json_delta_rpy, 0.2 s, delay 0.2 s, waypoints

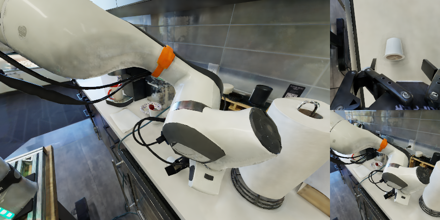R 525 -324 72, 6 49 -87, 99 -12 0, 88. Camera 303 -507 487, 53 65 -54, 78 -62 1

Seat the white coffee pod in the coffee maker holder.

{"arm": {"position": {"x": 1.0, "y": -0.4, "z": 1.3}, "rotation": {"roll": 0.7, "pitch": 0.1, "yaw": -0.5}}}
